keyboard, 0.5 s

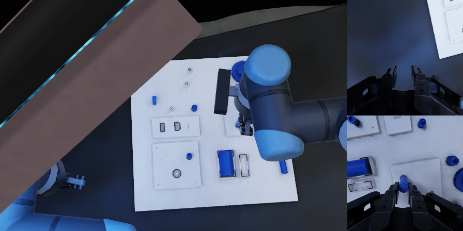R 164 982 335, 0 100 0, 13 0 99, 15. L -220 860 165, 2 100 10, 98 0 -19, 27. Camera 1058, 0 94 33, 100 0 0

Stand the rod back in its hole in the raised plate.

R> f3 q2 x15
